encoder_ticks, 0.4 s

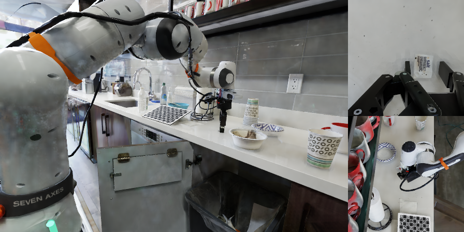R joints 2 53 5 -63 -4 117 61, 773 69 11, 1 0 -100, 82 57 1, 48. Camera -3 -422 269, 64 73 -21, 76 -65 3
2071,2649,2104,1332,2001,3380,2745,48

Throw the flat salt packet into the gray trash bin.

2071,2646,2104,1324,2002,3379,2745,48
